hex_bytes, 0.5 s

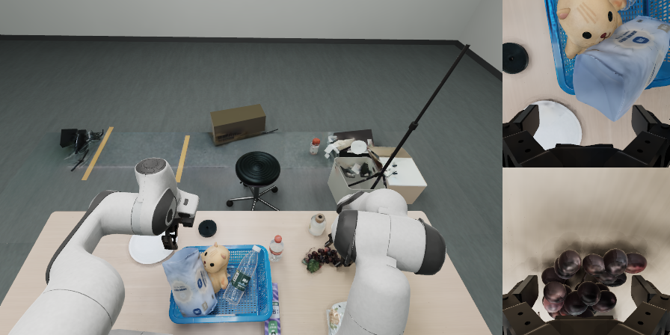R 371 1090 501, -48 86 -15, 27 -1 -96, 85. L -218 790 429, 2 100 0, -7 0 -100, 85. Camera 1110, 2 73 68, 100 -2 0

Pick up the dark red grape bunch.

80A80080E7FF8087F4851800800800800800800002
